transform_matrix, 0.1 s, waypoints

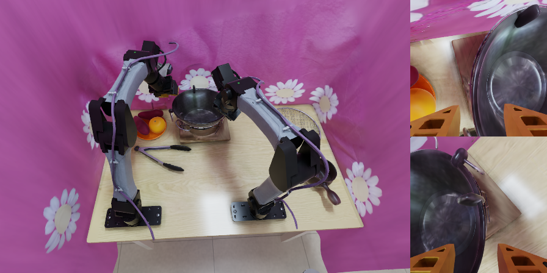R 335 -124 208, 48 -2 -88, -60 -74 -31, 31. L 444 90 193, 25 -38 -89, -16 -92 35, 30. Camera -199 -13 848, 54 -4 -84, -5 -100 1
right matrix: 0.648 -0.595 0.476 0.335 -0.670 -0.742 -0.017 -0.124 0.363 -0.308 -0.879 0.208; gripper: 0.031
left matrix: 0.954 -0.161 0.253 0.444 -0.056 -0.923 -0.380 0.090 0.295 0.348 -0.890 0.193; gripper: 0.030

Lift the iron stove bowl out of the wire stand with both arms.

right matrix: 0.627 -0.600 0.498 0.333 -0.692 -0.722 0.000 -0.126 0.359 -0.344 -0.867 0.208
left matrix: 0.949 -0.157 0.272 0.436 -0.041 -0.920 -0.390 0.097 0.312 0.359 -0.880 0.199; gripper: 0.031
